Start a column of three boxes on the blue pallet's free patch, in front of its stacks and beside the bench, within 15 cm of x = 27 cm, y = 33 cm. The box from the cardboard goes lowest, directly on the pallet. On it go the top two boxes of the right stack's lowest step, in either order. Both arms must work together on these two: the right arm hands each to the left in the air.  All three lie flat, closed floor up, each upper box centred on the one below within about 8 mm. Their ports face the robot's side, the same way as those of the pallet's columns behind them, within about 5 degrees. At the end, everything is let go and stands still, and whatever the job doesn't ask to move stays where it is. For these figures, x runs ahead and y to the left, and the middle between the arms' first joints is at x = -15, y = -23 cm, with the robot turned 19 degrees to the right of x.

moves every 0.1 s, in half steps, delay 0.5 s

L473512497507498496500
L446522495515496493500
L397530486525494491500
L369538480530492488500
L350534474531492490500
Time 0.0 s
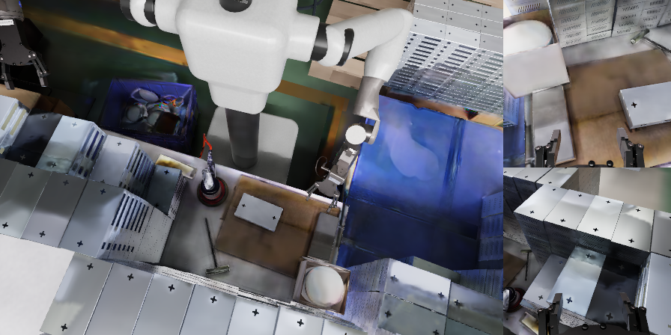C571 R362656353510557419401499487070e392659465 L552756303459558430414502552071e596675415

L347536472531492490500
L347536470531492490500
L347538470533492489500
L383524475523494493500
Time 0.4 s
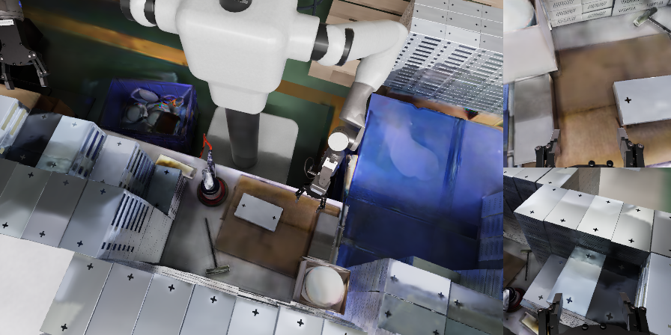C571 R362656353510557419401499487070e392659465 L537765302471575441411502546071e590687408

L421510481512496500500
L477506486503500495500
L491502494e500502482
hold
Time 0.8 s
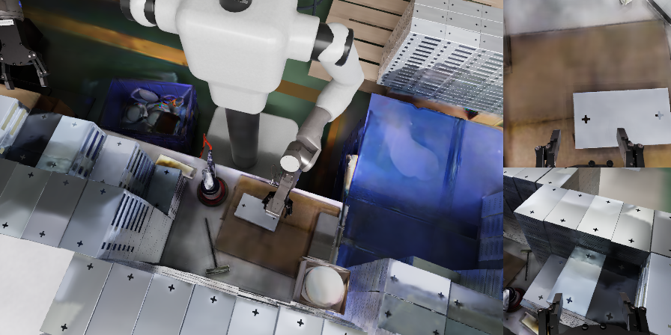C571 R362656353510557419401499487070e392659465 L510775299485590460408502540071e569710393

hold
hold
hold
L491512477511500496500
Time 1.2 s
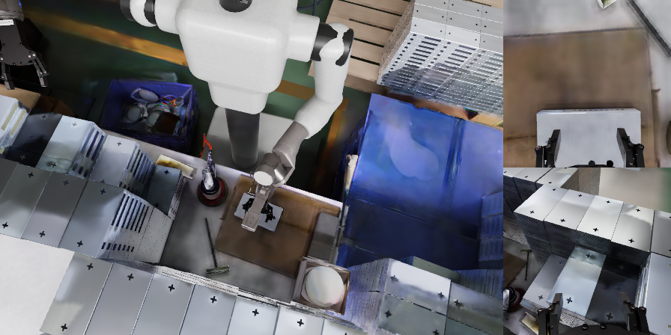C571 R362656353510557419401499487070e392659465 L500777297485593465408500538071e557716383

L483524457521500492500
L486540429522500485500
L482558430523502485500
L494556473514502491500e493482418
L507544507
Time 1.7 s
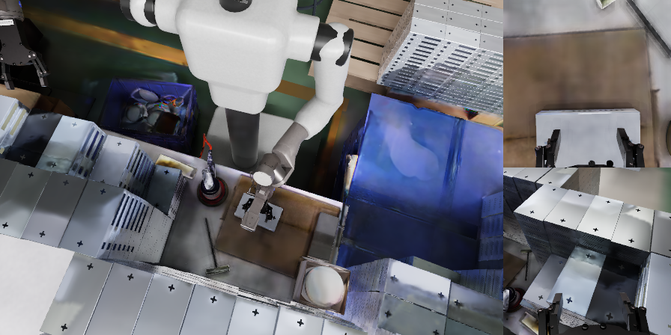C571 R362656353510557419401499487070e392659465 L499779297485594470408498538071e556716376

L526528540500506498500
L531510553500510498500
L532504555500512500500e573482506
L532504555502514500500e578472494
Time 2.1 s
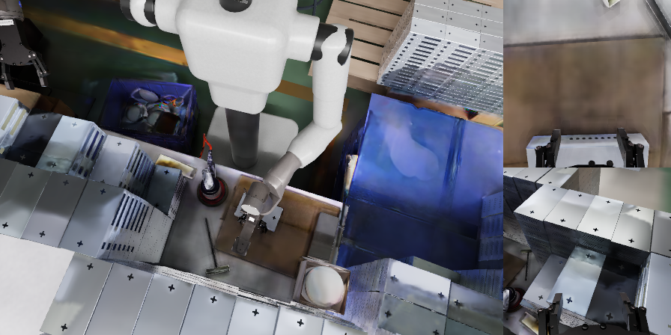C571 R362656353510557419401499487070e392659465 L495788287492598484407499538071e555715358

L541502551500516498500
L535500550500514500500
L539504553502512498500
L539502551502510500500e563464497
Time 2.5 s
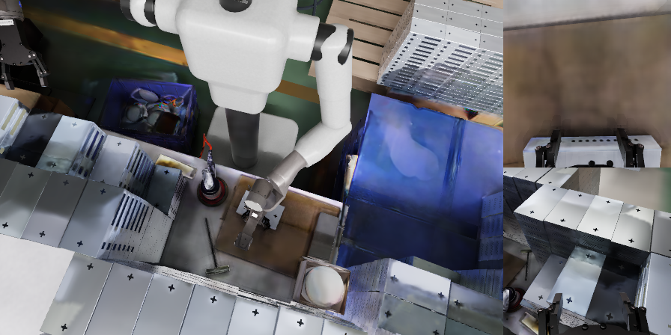C571 R362656353510557419401499487070e392659465 L500792295491598484409499542071e563713357

L536502546502510500500e559460490
L536500538500510498500
L521498524
L515502522
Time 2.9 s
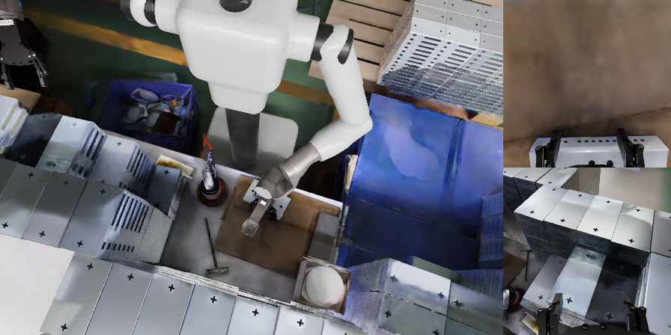C571 R362656353510557419401499487070e392659465 L508792304491598484414500551071e577707358

L504480511e516484489
L501456504e517480482
L498426500496492509483
L495408507491482518483
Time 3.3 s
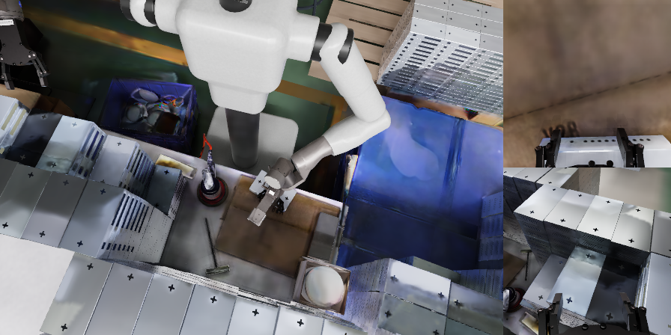C571 R362656353510557419401499487070e392659465 L514792311490598485417500555071e585701358

L504442530488466529490
L508480547484456540500
L518504566488456539500
L518504568488456539500
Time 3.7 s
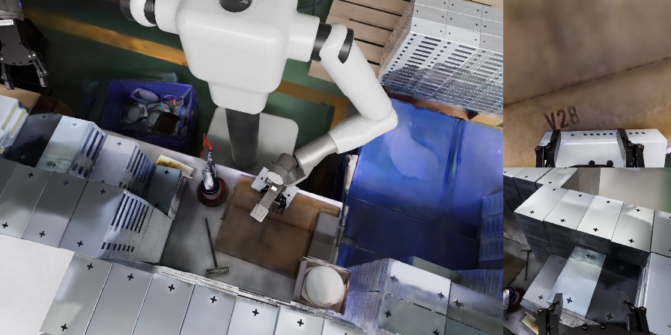C571 R362656353510557419401499487070e392659465 L514783313488598484415498553065e591697359

L518504566488454539500
L518506568490454539500
L518508566490454539500
L518508566490454541500
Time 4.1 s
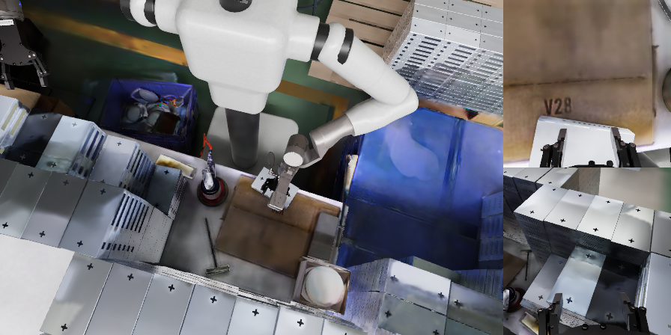C571 R362656353510557419401499487070e392659465 L515775318470589466406479528055e601687369

L518508566490454541500
L517508564488452539500e460514606
L515508564488452539500e447518609
L519510562490452539500
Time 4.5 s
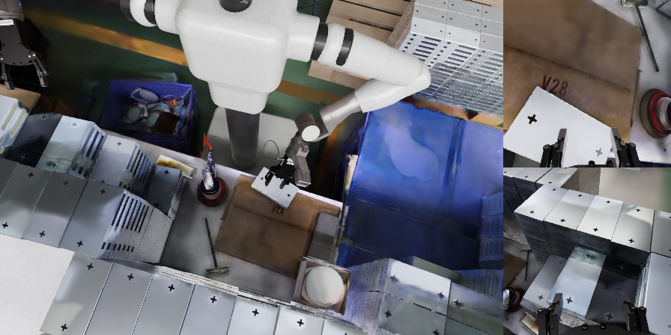C571 R362656353510557419401499487070e392659465 L517774327460572443413451500055e605681383

L516532540488452539500
L510556520486452540500
L507568503486456533500
L505568495488460529500
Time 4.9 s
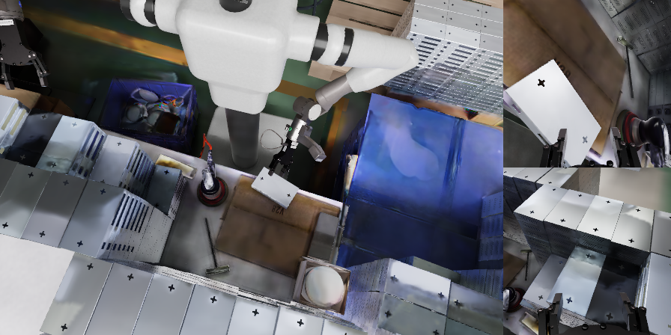C571 R362656353510557419401499487070e392659465 L519773338463551423436425481055e598684401

L505550493492472520500
L503534495496484511500
L503516495499492504500
L502506498
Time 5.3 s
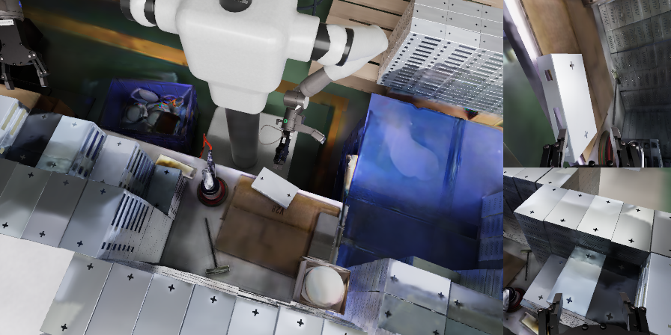C571 R362656353510557419401499487070e392659465 L521781344479534408469409474055e581691416

hold
hold
hold
hold
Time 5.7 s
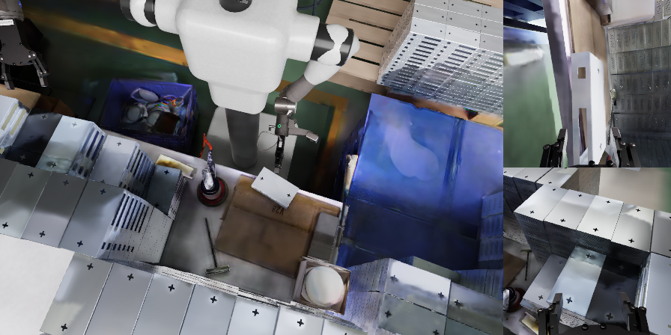C571 R362656353510557419401499487070e392659465 L521789343488528405483405474055e567698419

hold
L493502493500500500495
L485506487500500500495
L477508478
L470510475498498500500
L476506480
L483502487
L493496495500502500491
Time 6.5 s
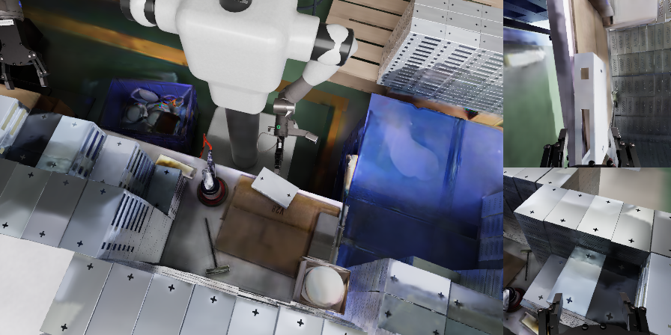C571 R362656353510557419401499487070e392659465 L521789341489528405483405474051e565700418

L494490499500502500491
L496482501500500500487
L498478502500500500491e522492500
L496476501500502500488e524492499
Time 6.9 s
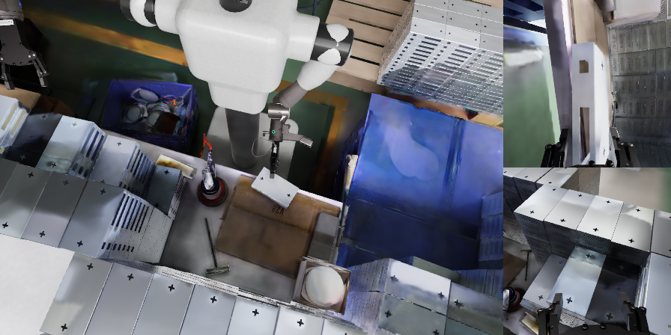C571 R362656353510557419401499487070e392659465 L517791337491528404483405474051e562702417

L494476499500504500492
L496484499498502500467
L498494502498500500470
L498498502500500500472
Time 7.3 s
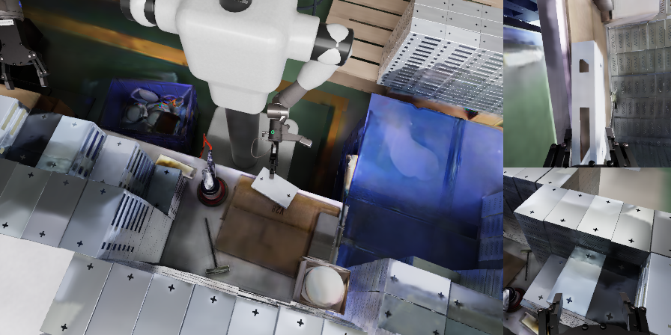C571 R362656353510557419401499487070e392659465 L516788337491528404484405473036e563701417

L498496500500500500473
L498496500500502500473
L498488502
L498478502
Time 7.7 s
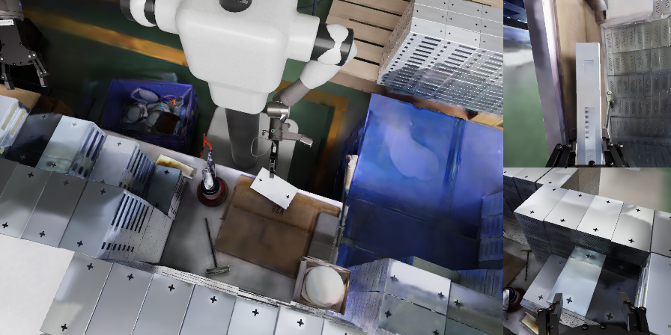C571 R362656353510557419401499487070e392659465 L516786337490528404483405474028e566700417

L504460499
L512446498
L514450497
L512464498
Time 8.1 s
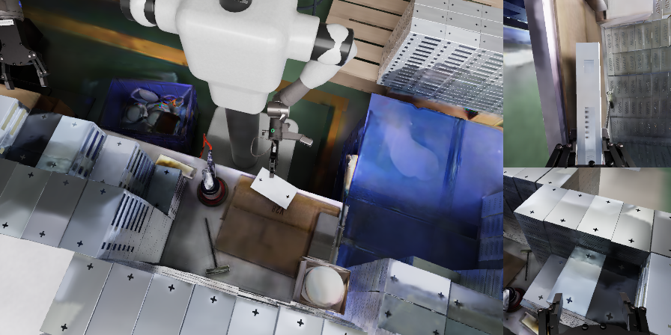C571 R362656353510557419401499487070e392659465 L516785337490528405483405474028e567700417

L506480499
L502492500
hold
hold
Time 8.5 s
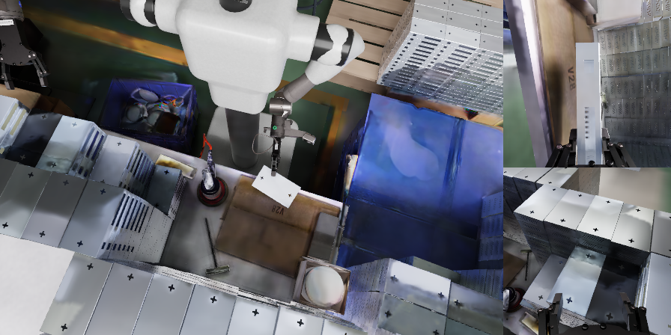C571 R362656353510557419401499487070e392659465 L518776336490528405483405474028e572696418

R501520516502504489500 L516496499
R502540532504508479500 L534496497502498500490
R510576561503516456500 L574494491505496497490
R521602582502522440500 L602490487509496494490
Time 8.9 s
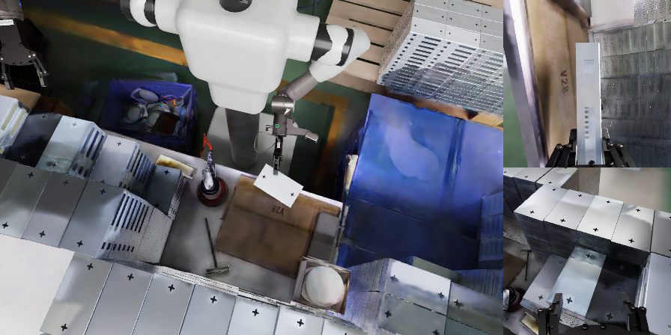C571 R362656353510557419401499487070e394660466 L519774336490528405483405474028e575693419

R531608583499526433500 L627486484511496492490
R541600573493526434500e618510529 L636482485511496494490
R552592557485528436500e620512518 L642482483511494492490e557426499
R557592550481528437500 L642484483511494492490e547426499
R562584526473530440500 L644484485511494492490
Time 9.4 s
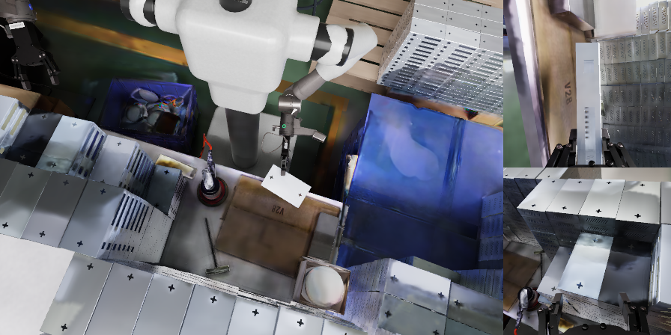C571 R364670364518556419404527497070e405662470 L532774335493533406482407469028e582688418

R563580510470532443500 L643482483511496492490
R568582484466534446500e607526472 L642482483511496492490
R570588465465536448500e599522465 L642484483511496492490e515442505
R579600445472538453500 L643486483511496492490e499454516
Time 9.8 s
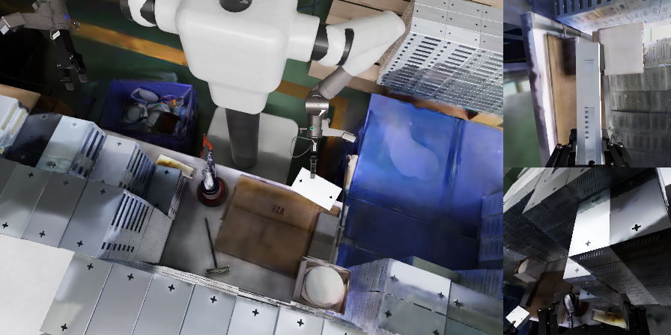C571 R375690376525537411426567508070e429667473 L560771332498541409480410460028e595674416

R581604428479538455500 L652482483510492490490
R586600423490532461500e515484501 L631516483512492489490
R596606429503526465500e497488507 L605548483513496491490e491542498
R608606447516518470500 L560580482509496494490e473584506
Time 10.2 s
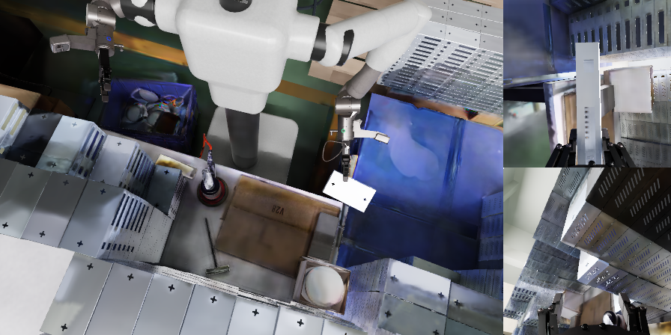C571 R388707374510509401458591504070e449672469 L588769328502548413478415452028e602662413

R614606460523514473500 L533596481505492495490
R603594485527510480500e499488506 L507610482505494497490
R597584503529504484500e494486509 L503610483505496497490
R566558513522500489491 L501590485505496497490e464586473
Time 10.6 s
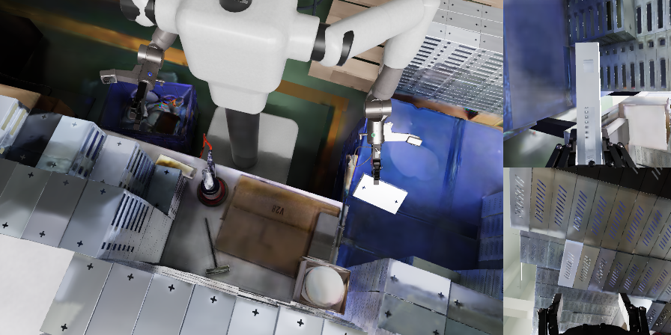C571 R404729359485502401484599504070e459673465 L613773326508557418475422443028e603661412

R543534512513500493491 L501572485e465570477
R518518509508500498494e470498514 L504548489502496500490
R507506505e453502520 L503530493
R507500503 L499512494
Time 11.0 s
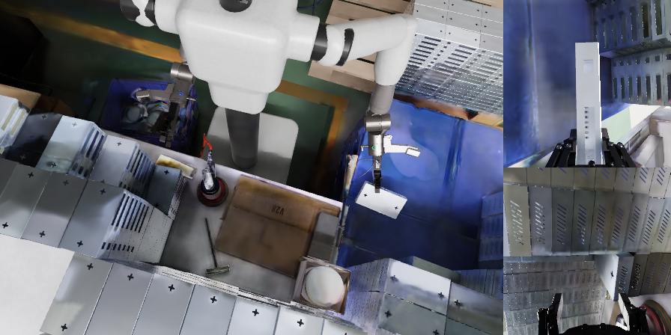C571 R424749355479523405499597524070e459672466 L618794324514560421474425439028e598678409

R504500501 L499504496
hold
hold
hold
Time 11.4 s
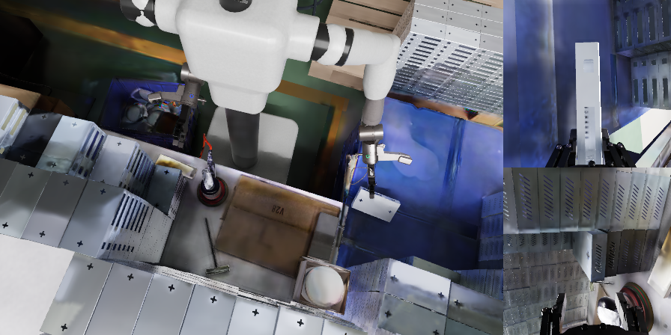C571 R429753357479530407502595530062e457671467 L619805323516562423474427436028e593689405

hold
hold
hold
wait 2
R494506491494500501485 L498506500
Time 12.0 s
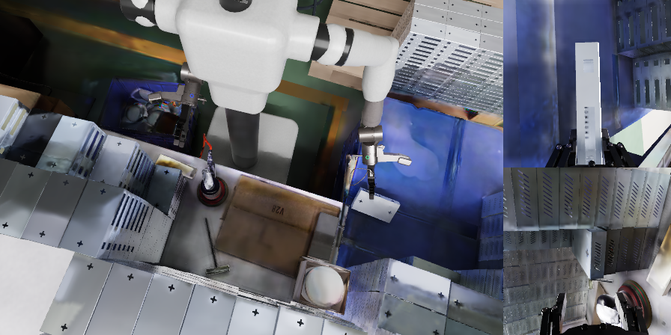C571 R429753357480530407502595530062e454671468 L619805323516562423474427436028e592690404

R486512482490500502485 L498510500
R475520468486500503490e451558488 L498516500
R472524461482498504500e435568483 L498518498
R477526456480496504500 L498514498
R473526457480498504500 L498510498
R469526457482498504500e453564461 L498504502500500500514
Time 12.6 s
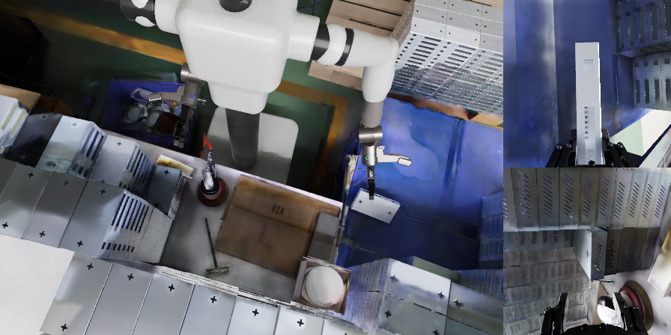C571 R428754355479527406501596527049e452675467 L619806322516562423474427437028e592691404

R469526459482498504500e446562458 L499500504500500500511
R482516463486496503500 L499502506500500500516
R489510467494498501500 L502504510502500500509
R492504473 L505510513502500500512
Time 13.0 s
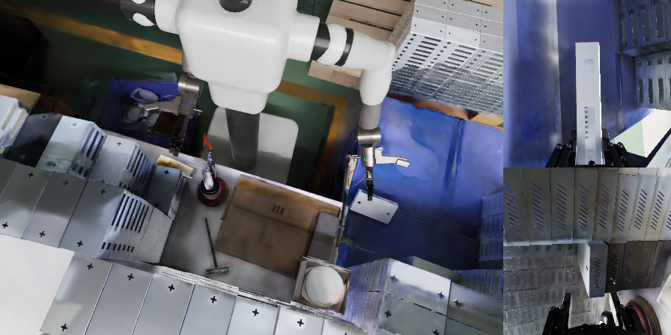C571 R423759348480514403499599514047e443686463 L618808322516561423474427437028e591693402

R496504478 L505512515502500500508
R497502484e478510492 L505516515502500500508
R500500488e474506495 L502516512500500500505
R503500493498498500493 L502516512500500500505
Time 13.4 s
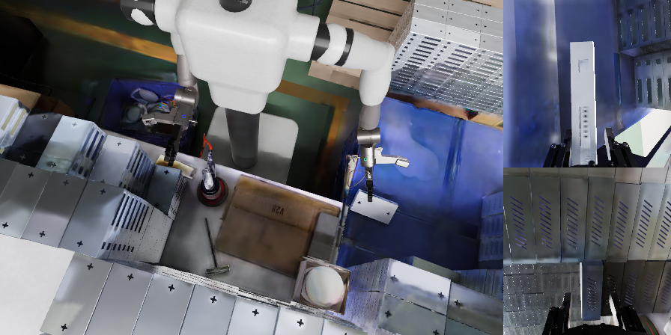C571 R418763342480505402498600506047e437695457 L618808322516561422474426437044e590693402

R501500496498500500493 L502518512
R499500496500500500460 L504518511
R499500496500500500460 L502518512
R500498498500500500472 L502516508
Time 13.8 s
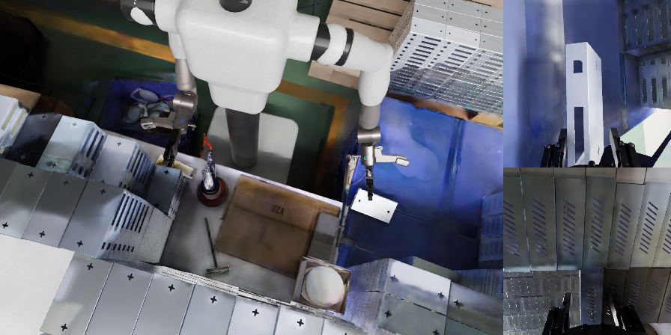C571 R417763339480505402498600506047e435697455 L620811324516561422474427437055e589695401

R500500498500500500472e484502499 L501514506
R500500498500500500472e482502500 L502508508
L504504511
L506504517
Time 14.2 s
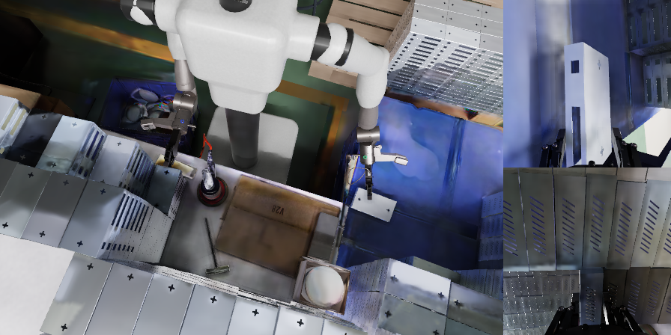C571 R417763339480505402498600505028e433698455 L620814326515561422473427437057e588697400

L506504519
L507500525
L508498529
L510488529
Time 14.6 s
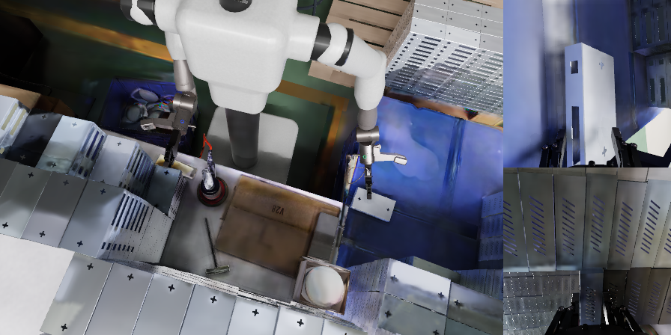C571 R417763338480505402498600505028e432698454 L621815327515561422474427437057e587698398

L511476524
L510462518
L509454513
L504470507
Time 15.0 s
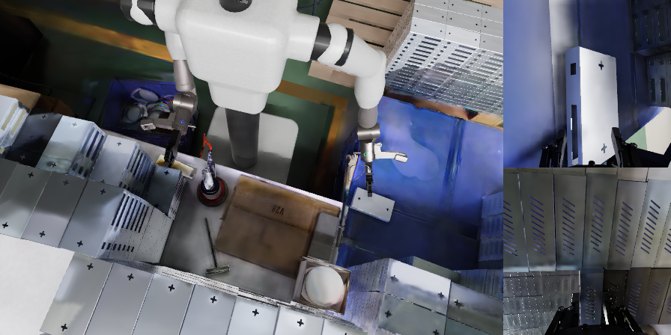C571 R417763338480505402498600505028e432698454 L622815331515561422473427438057e587697400

L503490505
L503500505
L505500505
L505500503
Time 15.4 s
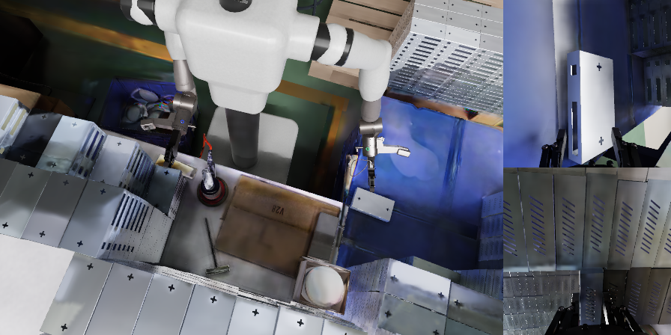C571 R417763338480505402498600505028e431698454 L623808334515561422474427437057e590693404

L505500503
hold
hold
hold
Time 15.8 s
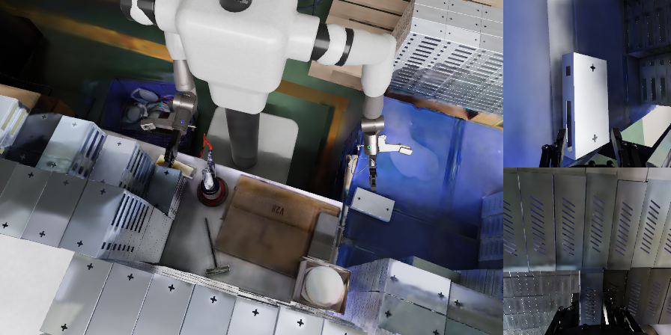C571 R417763338480505402498600505028e431698454 L623807334515561422474427438057e591690406

hold
R501500504 L498478500496502503500
R502500508 L495458503495504505500
R503500514 L491414506489508508500
R503502516 L485380507484510511500
R503492514 L482368510482512512500
R502482510 L472370512482514512500
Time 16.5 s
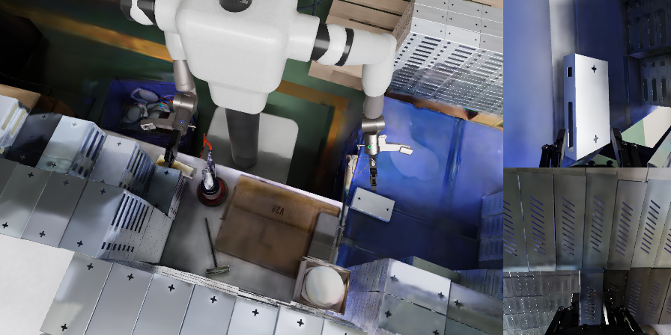C571 R417763338480505402498600505028e431698455 L623806334515561422474426438057e592687408

R515456513500498500490 L440392508482514512500e490430549
R528434517500494500490 L411412506482512514500e472452555
R563420518498484500490 L388434500482508514500
R588418519498478498490 L377452499484508511500
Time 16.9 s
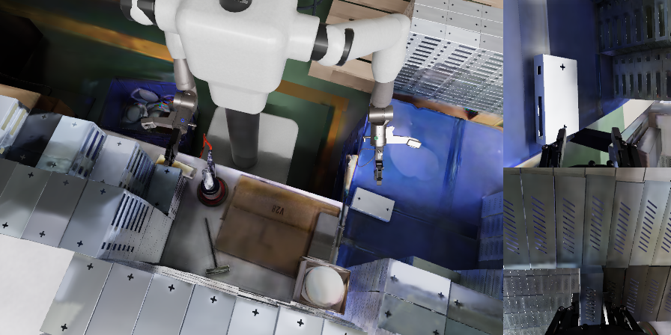C571 R418763340480505402498600505028e431696456 L620784335505552415476418448057e596674415

R609446496499466496490 L369462498484510511500
R618472476500458498490 L369464498486510511500e457506537
R619480461498454498490 L369464498486508513500e453512538
R619480455495452497490 L371462496484506513500
